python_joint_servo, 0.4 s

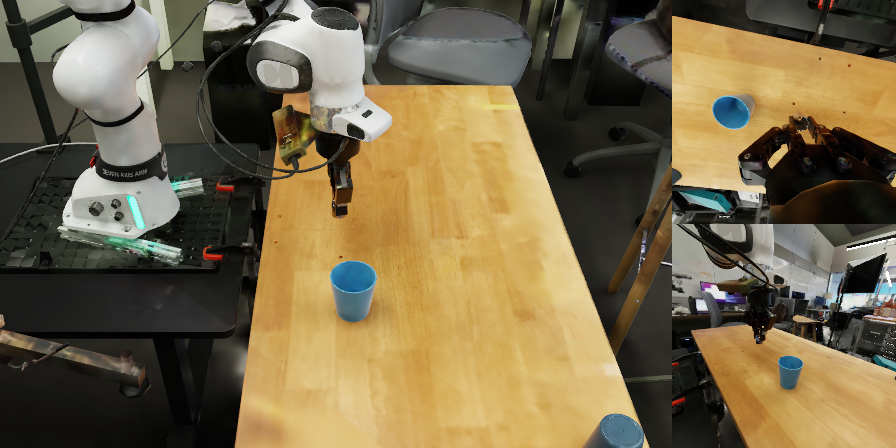R joints -9 -8 -7 -155 -1 149 -26, 397 -110 129, 3 0 -100, -19 98 -1, 27. Camera 426 -1079 883, -3 77 -64, 100 4 0
arm.servo_j([-0.151, -0.135, -0.127, -2.703, -0.012, 2.602, -0.460])
arm.gripper.move(0.027)

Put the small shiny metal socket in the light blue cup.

arm.servo_j([-0.201, -0.060, -0.201, -2.585, -0.007, 2.537, -0.613])
arm.gripper.move(0.000)
